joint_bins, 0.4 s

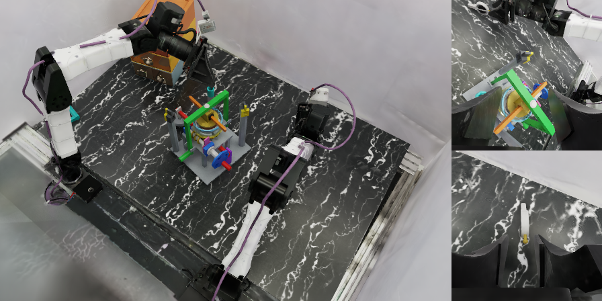R joints 7 136 94 19 -17 -9, 628 -191 67, 84 39 -38, 43 -90 4, 39. L joints -17 103 98 -30 43 -11, 410 52 291, 37 -83 -41, -65 -55 53, 68. Camera -167 -423 1105, 42 31 -85, 60 -80 1

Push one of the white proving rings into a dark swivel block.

128 130 130 127 127 128 106 128 127 128 128 127 129 192
